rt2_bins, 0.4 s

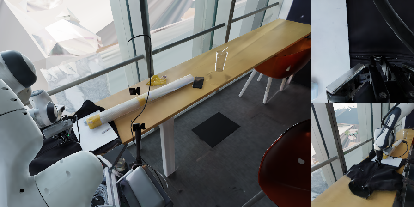R 593 -27 37, 0 0 -100, -1 100 0, 17. Camera -299 -121 863, 65 -39 -66, -57 -82 -7

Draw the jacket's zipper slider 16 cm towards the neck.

0 126 172 129 128 128 128 255
